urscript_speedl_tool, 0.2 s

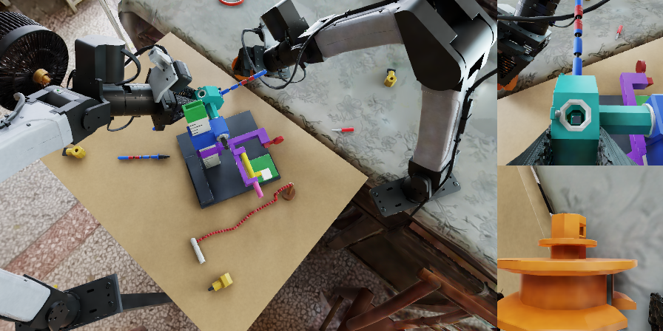R -6 667 534, -57 77 29, 81 49 31, 94. L -117 529 352, 80 51 32, 37 1 -93, 26. Camera 709, -2 93 37, 100 2 0

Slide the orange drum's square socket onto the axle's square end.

speedl(in_tool([-0.003, 0.002, 0.016, -0.04, -0.02, 0.01]), a=5) # right
rq_move(0) # right
speedl(in_tool([0.000, 0.000, 0.000, 0.00, 0.00, 0.00]), a=5) # left
rq_move(195) # left
